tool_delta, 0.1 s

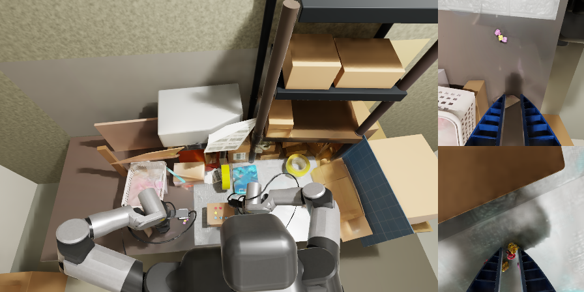R 148 1286 295, 0 100 0, 34 0 94, 19. L -250 1130 227, 0 100 0, 18 0 -98, 19. Camera 1300, -1 87 49, 100 1 0

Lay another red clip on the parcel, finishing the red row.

R500500500500500500483 L500500500500500500499
